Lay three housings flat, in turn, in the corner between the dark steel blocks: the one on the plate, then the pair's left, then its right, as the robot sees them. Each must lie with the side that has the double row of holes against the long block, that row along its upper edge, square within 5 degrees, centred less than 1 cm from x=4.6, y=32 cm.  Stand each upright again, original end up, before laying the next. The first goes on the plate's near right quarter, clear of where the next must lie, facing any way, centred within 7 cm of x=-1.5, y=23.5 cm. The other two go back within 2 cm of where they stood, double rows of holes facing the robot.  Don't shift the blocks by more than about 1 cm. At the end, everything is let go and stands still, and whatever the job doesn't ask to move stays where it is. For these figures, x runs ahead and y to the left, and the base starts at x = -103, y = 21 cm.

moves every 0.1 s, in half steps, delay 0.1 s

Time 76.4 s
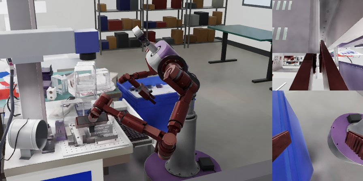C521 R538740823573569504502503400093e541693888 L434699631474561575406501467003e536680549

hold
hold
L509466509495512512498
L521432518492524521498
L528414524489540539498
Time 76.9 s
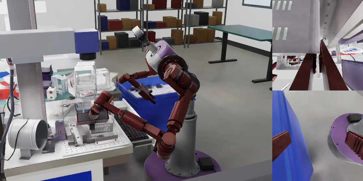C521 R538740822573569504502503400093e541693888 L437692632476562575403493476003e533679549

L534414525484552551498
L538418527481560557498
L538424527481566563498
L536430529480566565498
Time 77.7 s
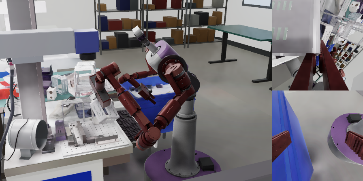C521 R538740822573569504502503400093e541693888 L451662644490569572468429563003e513672555

L529444541478566564498
L526448546478566564498
L524450552479566562498
L518456570479566562498
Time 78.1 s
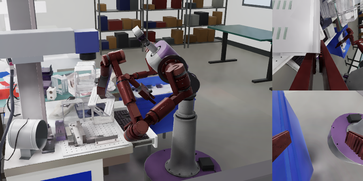C521 R538740822573569504502503400093e541693888 L457651654490575566537441572003e499666563

L511462583481564561498
L500476598483556555498
L489490607484548547498
L479504609487540537498
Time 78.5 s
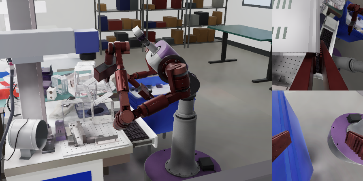C521 R538740822573569504502503400093e541693888 L456646673485578560581475552003e484660576

L473512606491532529498
L465524605492524521498
L461530603494518518498e465504577
L450540592497512512498e476516568
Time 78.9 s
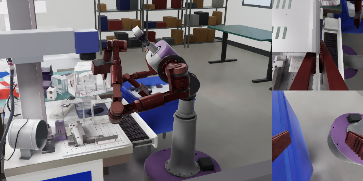C521 R538740822573569504502503400093e541693888 L449650696482579559593494537003e475658590

L443548581497510508498
L431558550498506504498
L423564528
L418568495
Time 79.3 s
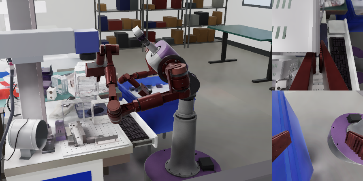C521 R538740822573569504502503400093e541693888 L434662707482579558594497533003e473662599

L420568471
L435568464
L455568466
L476560478
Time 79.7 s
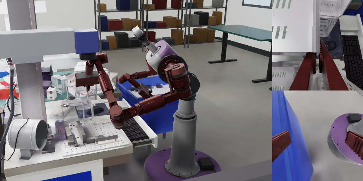C521 R538740823573569504502503400093e541693888 L421676702483579559595497532003e476668597

L491550487
L499528494
L500508498
hold
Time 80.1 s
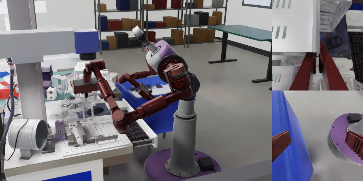C521 R538740823573569504502503400093e541693888 L420683700483579558594496533003e479672595

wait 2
L499514494
L497528488500498502498
L499538488
L499544490
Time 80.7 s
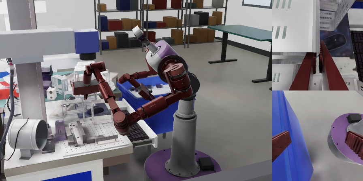C521 R538740823573569504502503400093e541693888 L419687698481579558594498533003e481675593

L501536494
L502526498
L502514500
L500506500
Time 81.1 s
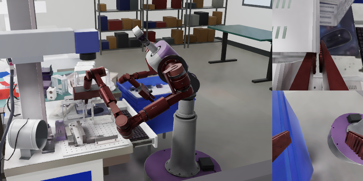C521 R538740823573569504502503400093e541693888 L420693698482579558594497533003e484678592

L500502498500500500514
L500500500500500500510
hold
hold
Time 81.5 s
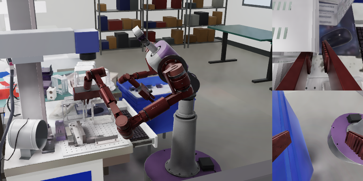C521 R538740823573569504502503400093e541693888 L419693698482579558594497533013e484677592

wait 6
L506476480
L513452463
L514434451
L516428447
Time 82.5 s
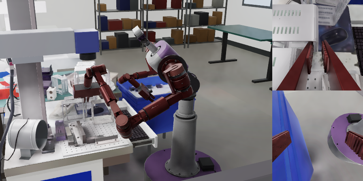C521 R538740823573569504502503400093e541693889 L421684692482579558594498533013e483675589

L527448470500500500505
L539468491500500500506
L548484506500500500521
L549488512500500500519
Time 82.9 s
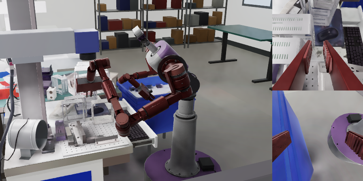C521 R538740823573569504502503400093e541693889 L429675688481579558594498533032e483672585

L527496508500502500505
L506500502
hold
hold
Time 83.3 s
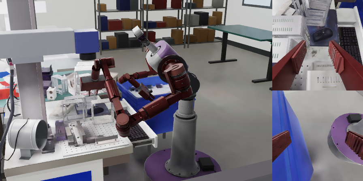C521 R538740823573569504502503400093e541693889 L433675689482579559595498533037e484672585

hold
hold
hold
hold
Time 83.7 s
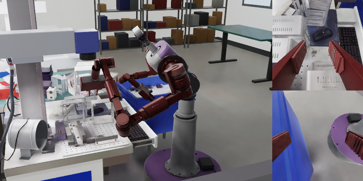C521 R538740823573569504502503400093e541693889 L433675689482579559595498533037e484672585

hold
hold
hold
hold
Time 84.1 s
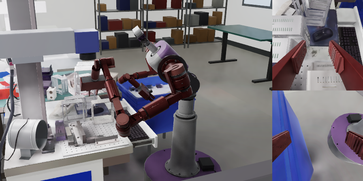C521 R538740823573569504502503400093e541693889 L433675689482579559595498533037e484672585

hold
hold
hold
hold
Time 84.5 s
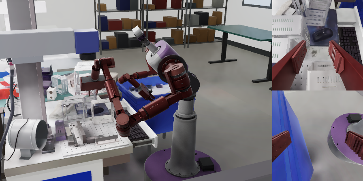C521 R538740823573569504502503400093e541693889 L433675689482579559595498533037e484672585

done
